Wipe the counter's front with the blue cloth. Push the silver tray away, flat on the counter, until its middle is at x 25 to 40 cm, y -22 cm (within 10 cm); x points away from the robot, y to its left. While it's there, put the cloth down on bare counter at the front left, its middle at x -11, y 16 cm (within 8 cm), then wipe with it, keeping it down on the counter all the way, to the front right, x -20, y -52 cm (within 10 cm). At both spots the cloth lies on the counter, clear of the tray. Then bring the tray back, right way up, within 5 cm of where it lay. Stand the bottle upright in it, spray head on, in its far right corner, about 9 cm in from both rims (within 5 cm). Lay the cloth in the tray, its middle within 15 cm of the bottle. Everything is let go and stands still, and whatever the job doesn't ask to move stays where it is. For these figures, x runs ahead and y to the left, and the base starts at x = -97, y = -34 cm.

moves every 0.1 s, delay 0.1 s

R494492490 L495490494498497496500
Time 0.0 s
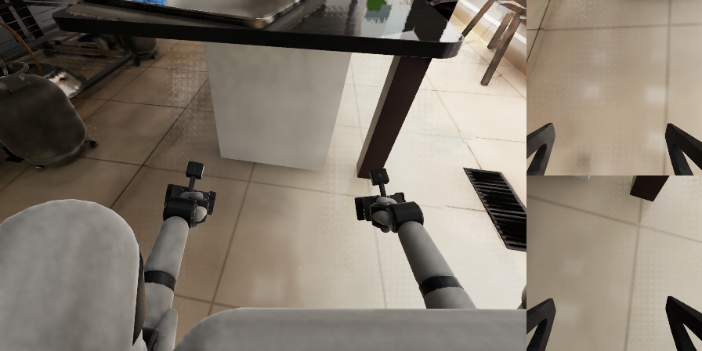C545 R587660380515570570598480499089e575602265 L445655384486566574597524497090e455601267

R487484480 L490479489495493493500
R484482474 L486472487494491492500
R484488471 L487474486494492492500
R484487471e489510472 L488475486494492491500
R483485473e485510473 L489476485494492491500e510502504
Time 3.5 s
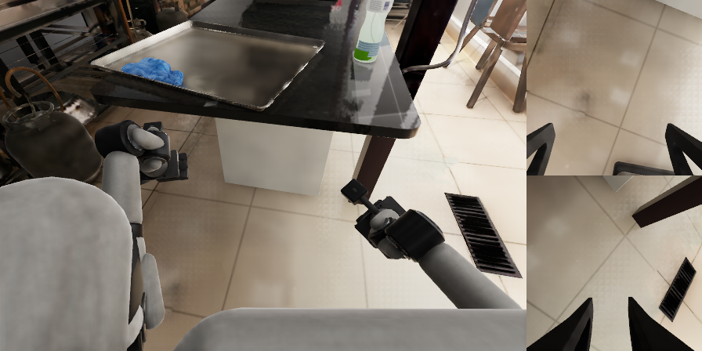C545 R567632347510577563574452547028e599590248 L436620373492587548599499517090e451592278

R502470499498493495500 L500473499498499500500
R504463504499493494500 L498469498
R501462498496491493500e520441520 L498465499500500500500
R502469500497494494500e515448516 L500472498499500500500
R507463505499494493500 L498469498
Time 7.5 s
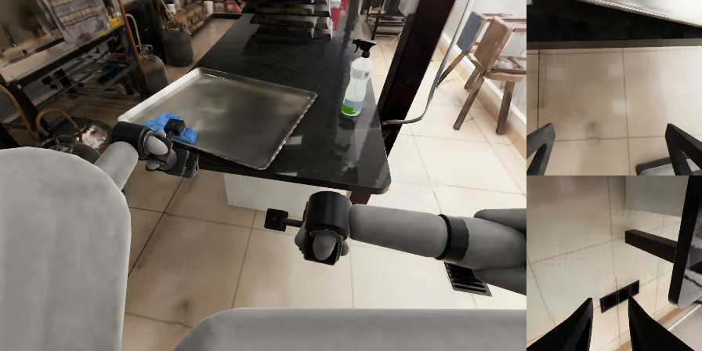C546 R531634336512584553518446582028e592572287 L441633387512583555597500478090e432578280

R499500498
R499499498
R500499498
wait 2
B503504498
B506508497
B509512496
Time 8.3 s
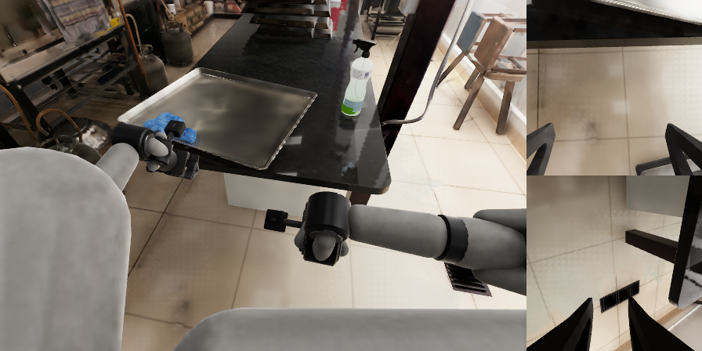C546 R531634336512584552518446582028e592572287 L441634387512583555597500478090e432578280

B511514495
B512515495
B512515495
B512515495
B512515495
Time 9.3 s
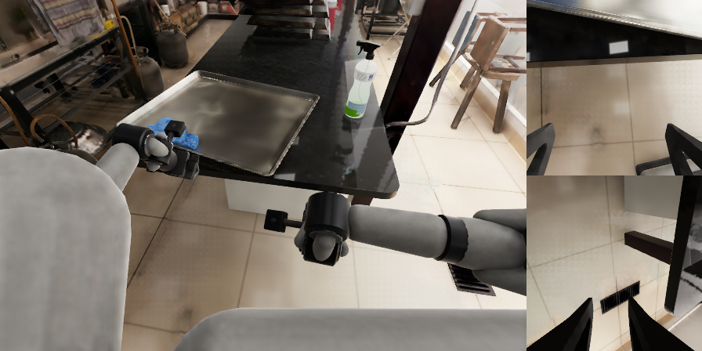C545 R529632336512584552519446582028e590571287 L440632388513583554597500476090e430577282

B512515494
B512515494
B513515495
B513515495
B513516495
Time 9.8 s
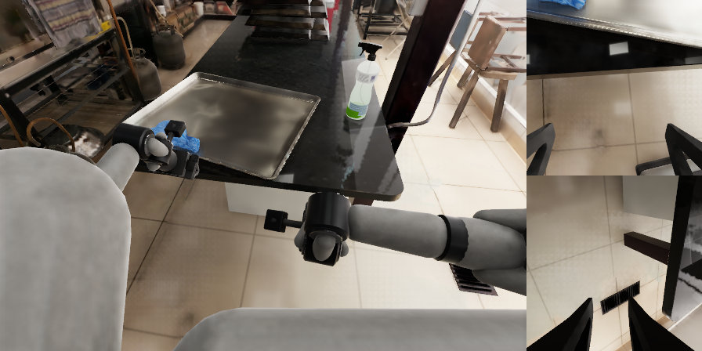C546 R529632342512584552519446582028e590571292 L439632393513583554597500477090e430577286

B512516495
B512516495
B512515495
B512515495
B512515495
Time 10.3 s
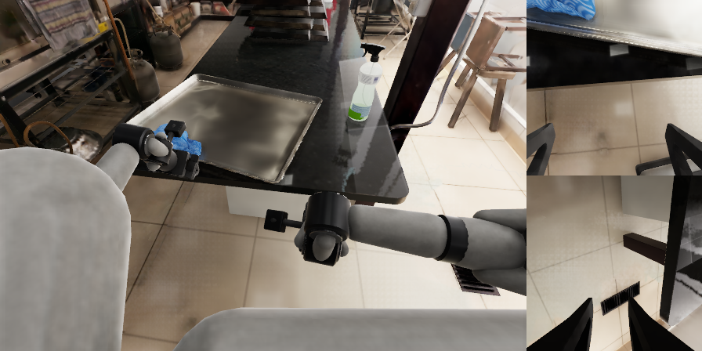C545 R529630336512584552519446582028e590569286 L440630387513583554597500477090e430575281

B512515495
B512515495
B512515494
B512515494
B512515494
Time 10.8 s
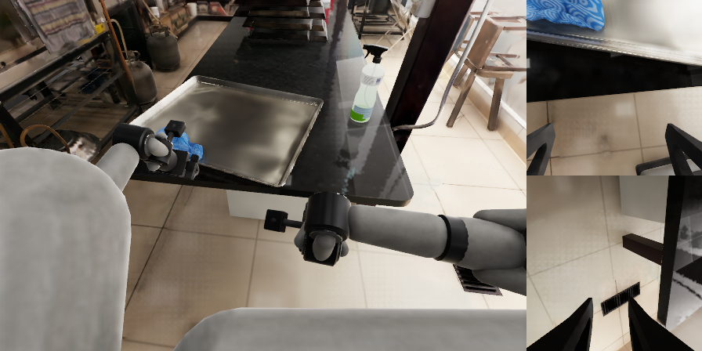C545 R533636335512584552519446582028e593575286 L443636387513583554597500477090e433581280

B512515495
B512515495
B512516495
B513516495
B513516495
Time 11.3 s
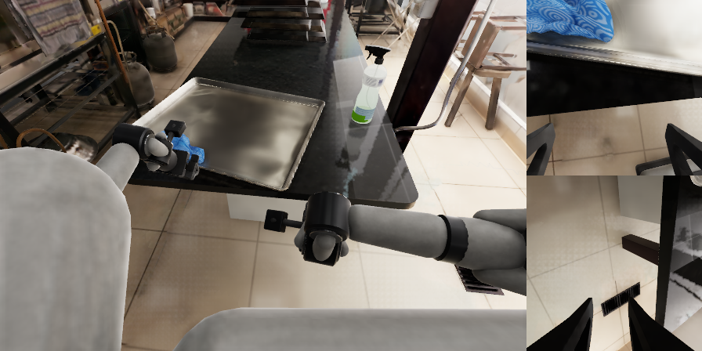C545 R531634338513584552519446582028e592573288 L442634390513583554597500476090e432579284

B513515495
B512515495
B512515495
B512515495
B512515494
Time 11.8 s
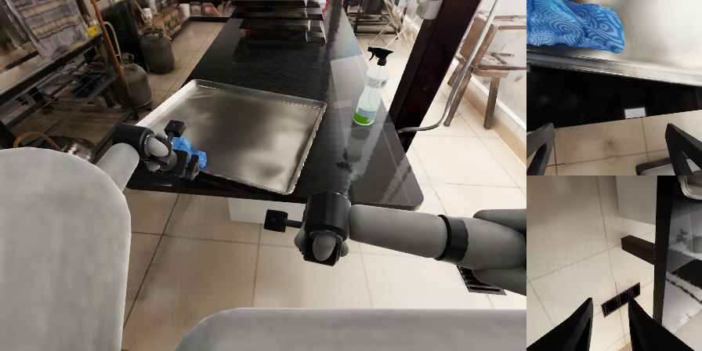C545 R531632338512584552519446582028e592570289 L441632390513583554597500477090e432576283

B512515495
B512515495
B512515494
B512516495
B512516495
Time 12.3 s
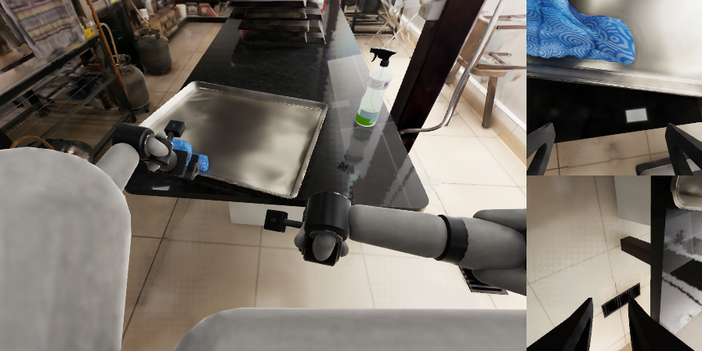C545 R530634336513584552520446582028e590573286 L441634388513583554597500476090e430579282

B512516495
B512515495
B512515495
B512515494
B512515494
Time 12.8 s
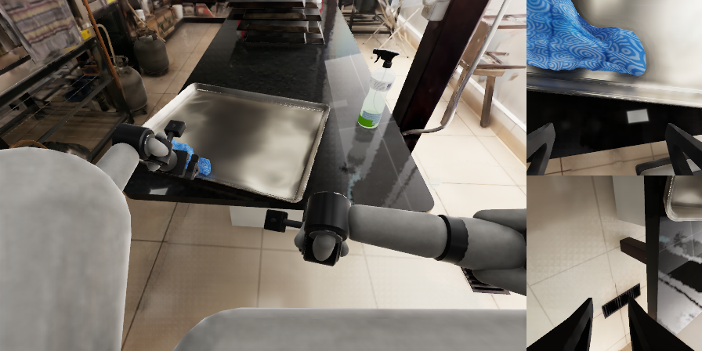C545 R531629336513584552520446582028e591568286 L442629389513583554597500476090e431574282

B512515495
B513515495
B512515495
B512516495
B512516495
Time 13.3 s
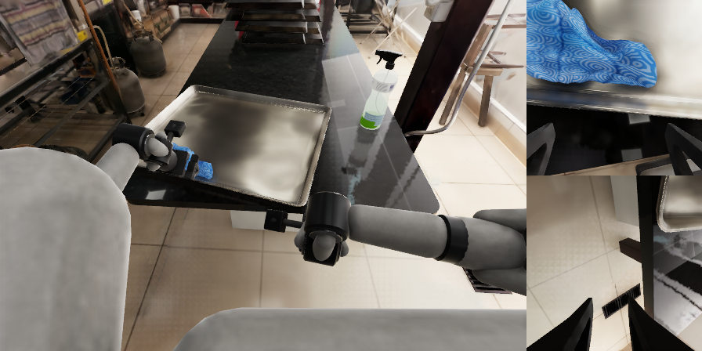C545 R530632338512584552518446582028e591571289 L441632390512583554597500477090e432577283

B512516495
B513515495
B513515495
B512515494
B512515494
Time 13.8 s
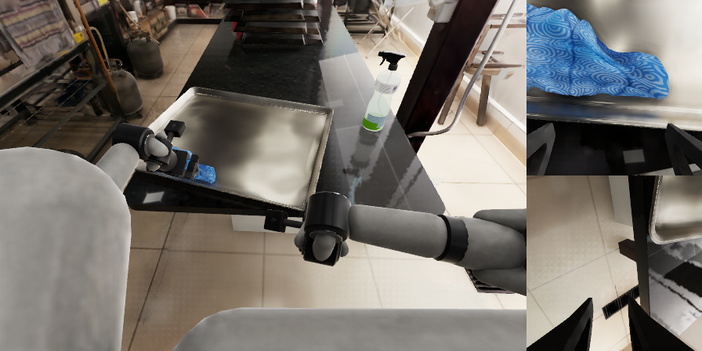C545 R531632336512584552519446582028e592571286 L442632388513583554597500477090e432577281

B512515495
B512515495
B512516495
B512516495
B512516495
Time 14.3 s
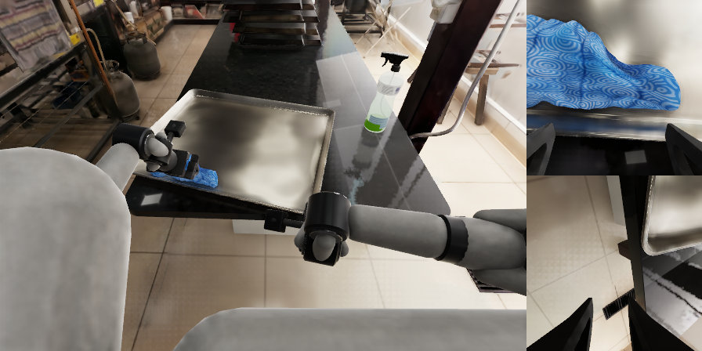C545 R533637337512584552519446582028e594575287 L443637388513583554597500477090e434581282

B512515495
B512515495
B512515495
B512515495
B512515495
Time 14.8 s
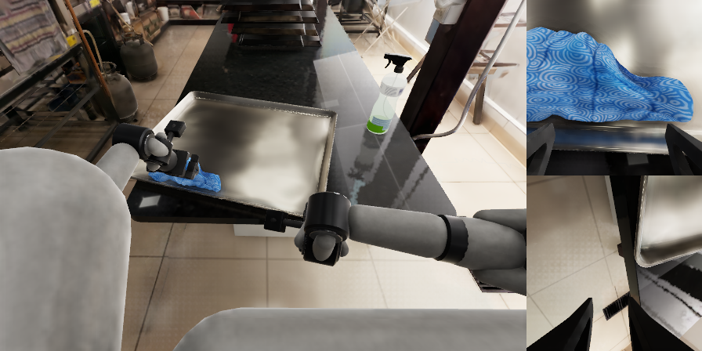C545 R531630336513584552519446582028e592569287 L442630389513583554597500476090e432575282

B512515495
B512516495
B512516494
B512516494
B512515495
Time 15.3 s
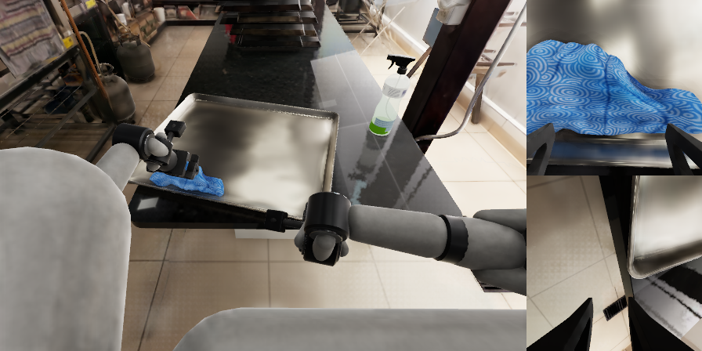C545 R525632337512584552519446582028e586571288 L436632389513583554597500477090e427577282

B512515495
B512515495
B512515495
B512516495
B510512496
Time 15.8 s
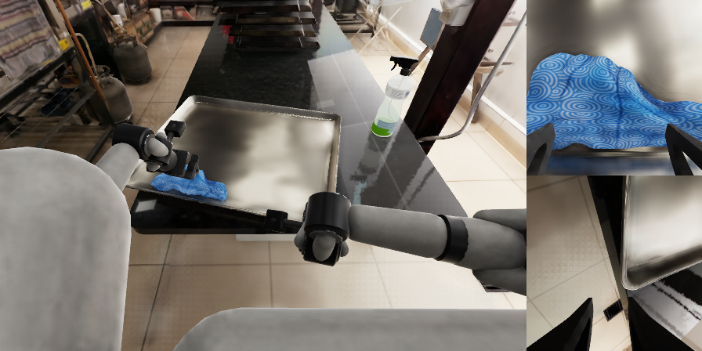C545 R532634340512584552519446582028e593572290 L442634392513583554597500476090e433578285

B507508498
B504504499
hold
hold
hold
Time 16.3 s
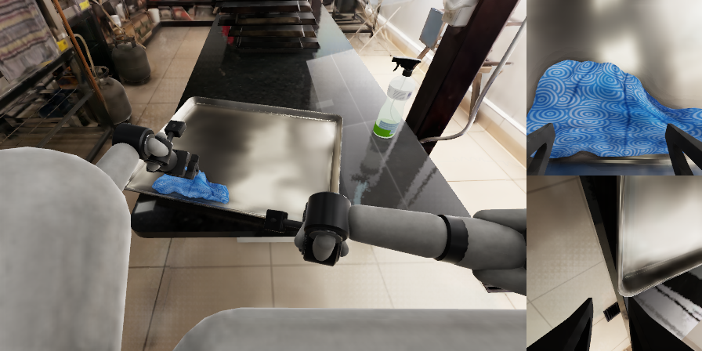C545 R532634336512584552519446582028e593572287 L443634388513583554597500476090e433578282

L499500502
L499502505
L500502505
L502499507
L501498509
L500499507
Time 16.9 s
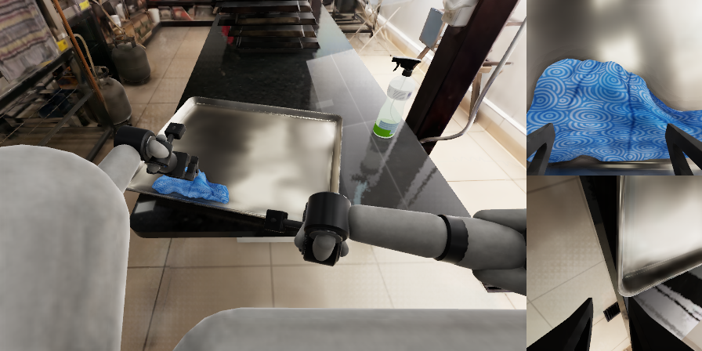C545 R532634336512584552519446582028e593572287 L441636389513583554597500477090e434578283

L501499507
L501499508
L501499506
L502499507
L501500508
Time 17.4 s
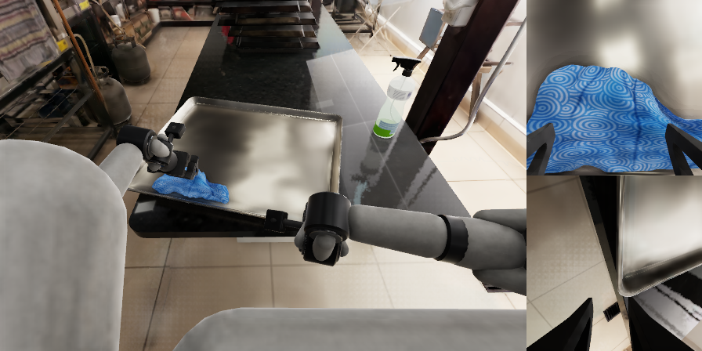C545 R532634336512584552519446582028e593572287 L441638392513583554597500477090e435577285

L501499506
L502498507
L500499508
L501499507
L502500505
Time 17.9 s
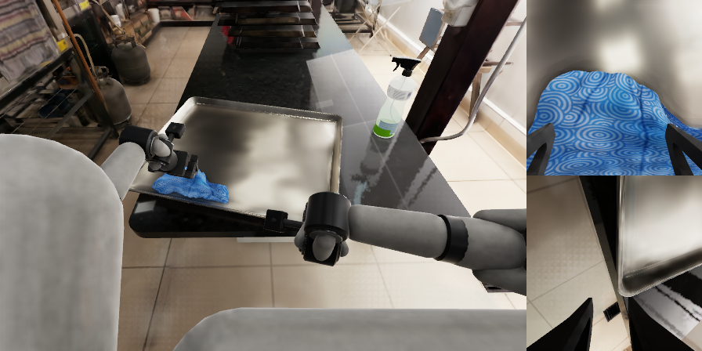C545 R532634336512584552519446582028e593572287 L440639394513583554597500477090e437576288

L502502503
L502504501
L502505501
L503505501
L503505501
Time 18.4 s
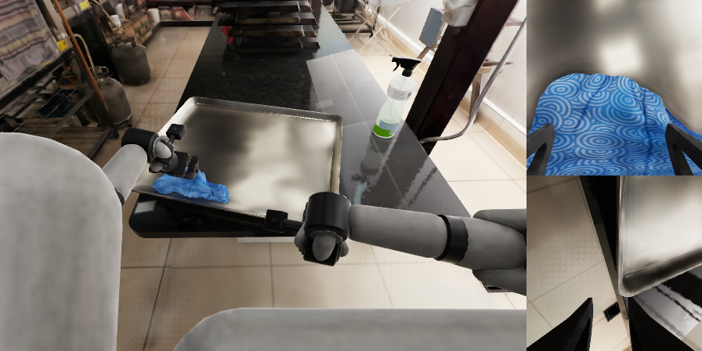C545 R532634336512584552519446582028e593572287 L440641395512583554597500477090e438576289

L502505501
L502506501
L502505501
L502505501
L502505501
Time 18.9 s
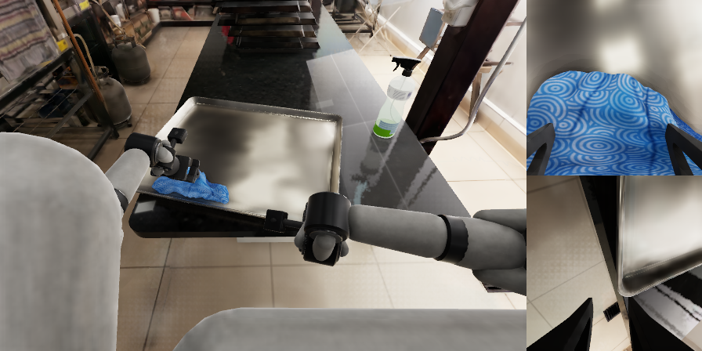C545 R532634336512584552519446582028e593572287 L440645395513583554597500477090e440576289

L502505500
L502507499
L500500500
L500500500500500500500
hold
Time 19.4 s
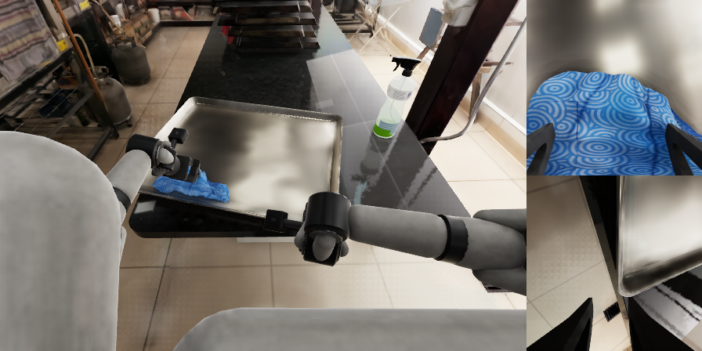C545 R532634336512584552519446582028e593572287 L440645396513582555597501477090e440576290

hold
L500504499
L500508499
L500508499499500500460
L500506497499500500460
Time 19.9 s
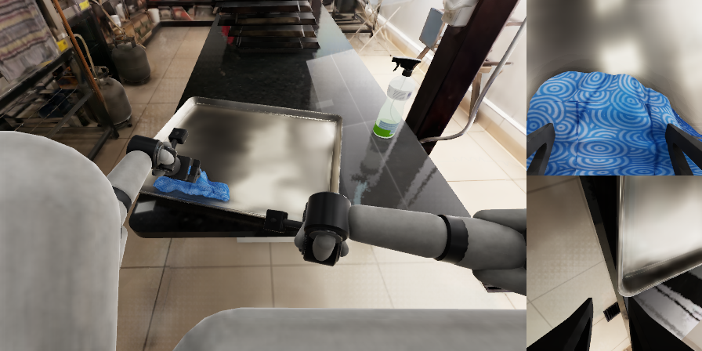C545 R532634336512584552519446582028e593572287 L440645397513582556597501476082e441576290

L499505496499500501460
L499504496499500500460
L500504497499500500460
L500503497499500500460
L499504496499500500460
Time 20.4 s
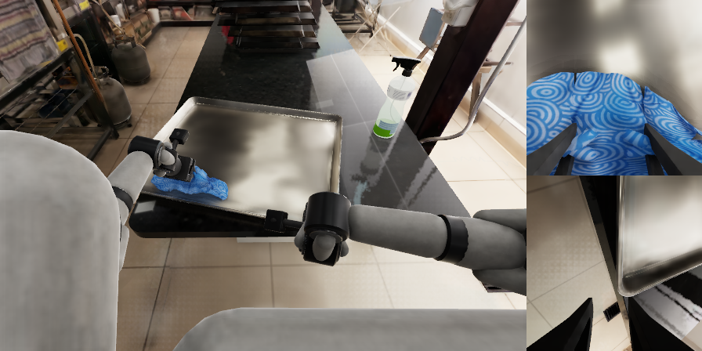C545 R532634336512584552519446582028e593572287 L441646397513582556597500476052e440577289

L499483496502500500490
L500462495505500499490
L497448494508499499490
L493443495510499499490
L494446490510499500490
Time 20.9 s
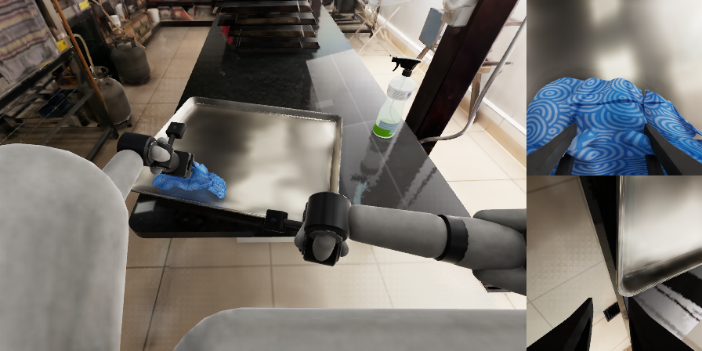C545 R532634336512584552519446582028e593572287 L442634394516577561597499476052e435579283

L496452485508499500490
L497473489504500500490
L497488498
L498493502
L498492503
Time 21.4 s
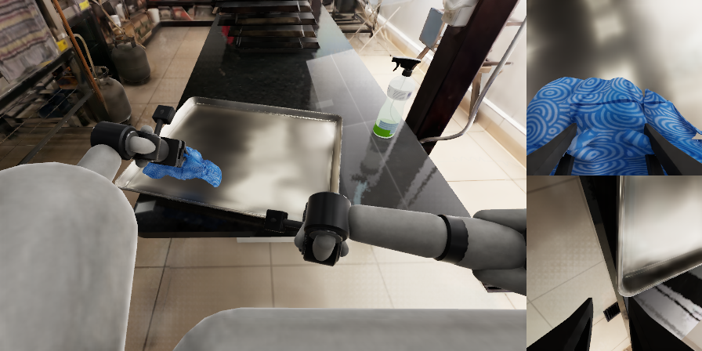C545 R532634336512584552519446582028e593572287 L442620390517572568597500476052e428580275

L499492503
L499492503
L499493502
L499495502
L499496501
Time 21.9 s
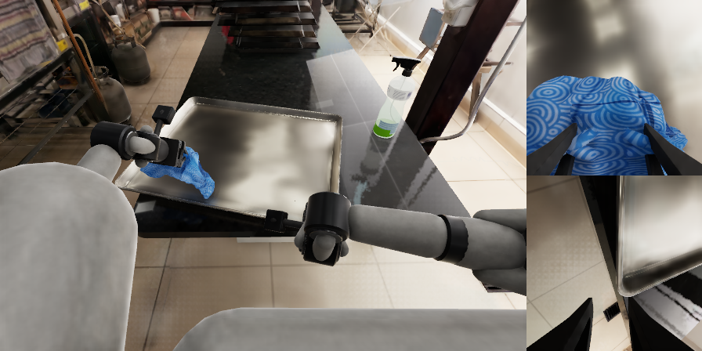C545 R532634336512584552519446582028e593572287 L441620389517572568597500476052e428580275

L500496501
L500497501
L499497501
L499497501
L500498500
